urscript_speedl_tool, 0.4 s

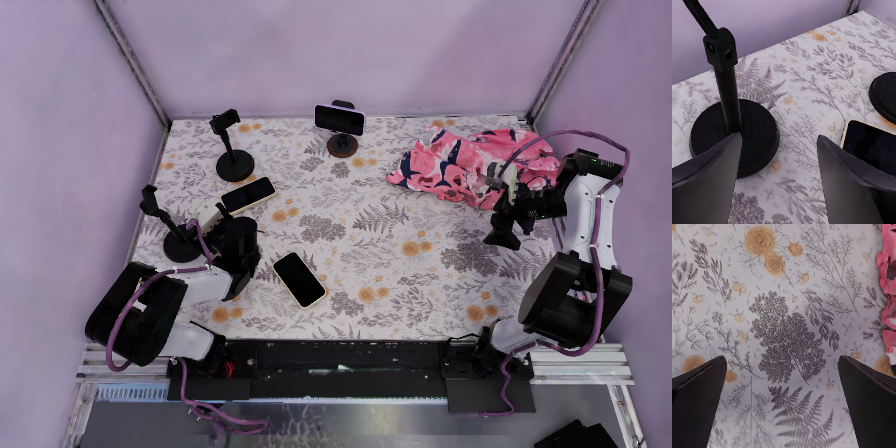R 314 771 442, -65 70 29, 39 -1 92, 86. L -350 834 489, -76 7 65, 64 -10 76, 57. Camera 955, -3 87 50, 100 3 0

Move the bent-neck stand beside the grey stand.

speedl(in_tool([0.000, 0.000, 0.000, 0.00, 0.00, 0.00]), a=5) # right
rq_move(0) # right
speedl(in_tool([0.004, -0.035, 0.004, 0.04, 0.07, 0.11]), a=5) # left
rq_move(88) # left
